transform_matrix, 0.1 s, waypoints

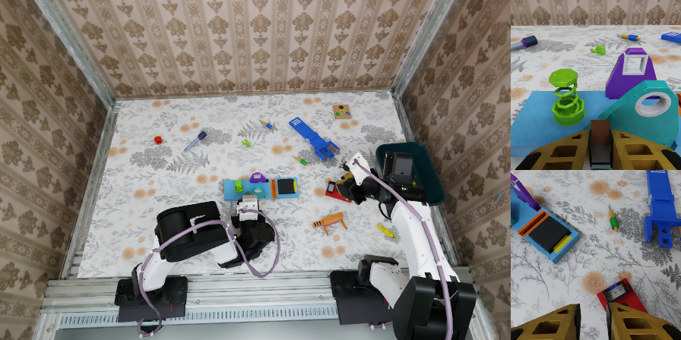R 263 -252 149, 56 49 -67, 65 -76 -1, 19. L 264 26 44, 98 2 -19, 3 -100 2, 12. Camera -138 -9 939, 49 1 -87, -3 -100 -2
right matrix: 0.512 0.652 0.559 0.263 0.434 -0.758 0.487 -0.252 0.742 -0.006 -0.671 0.149; gripper: 0.019
left matrix: 0.189 0.026 0.982 0.264 0.026 -0.999 0.021 0.026 0.982 0.022 -0.189 0.044; gripper: 0.012

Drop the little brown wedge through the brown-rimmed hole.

right matrix: 0.508 0.656 0.558 0.263 0.439 -0.754 0.488 -0.252 0.741 -0.003 -0.671 0.149
left matrix: 0.195 0.020 0.981 0.263 0.018 -1.000 0.016 0.026 0.981 0.015 -0.195 0.042; gripper: 0.000
